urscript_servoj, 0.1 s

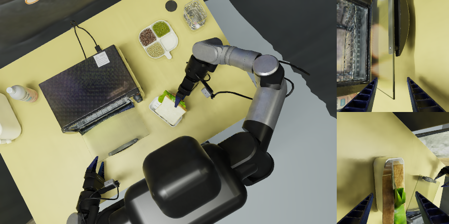R joints -58 -64 75 -80 49 -70 -106, 265 -161 111, -45 57 -69, -26 65 71, 71. L joints 39 56 -12 -107 -22 -24 111, 217 283 58, 65 -54 -53, -62 1 -78, 52. Camera 171 -48 1347, 7 -4 -100, -50 -87 0
servoj([-1.0173, -1.1240, 1.3012, -1.4027, 0.8611, -1.2275, -1.8476]) # right
rq_move(81) # right
servoj([0.6795, 0.9801, -0.2051, -1.8639, -0.3841, -0.4103, 1.9289]) # left
rq_move(128) # left

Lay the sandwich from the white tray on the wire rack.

servoj([-1.0096, -1.1131, 1.3077, -1.4106, 0.8694, -1.2083, -1.8408]) # right
rq_move(83) # right
rq_move(131) # left
